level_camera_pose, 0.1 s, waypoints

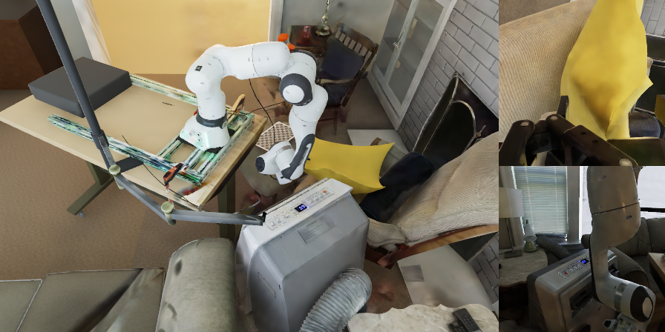R 288 1146 1115, 71 52 47, 37 -85 38, 82. Camera 1298, 0 72 70, 100 0 0
R572787529571552547537415538082

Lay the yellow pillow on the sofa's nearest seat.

R572790529570554547538417540030
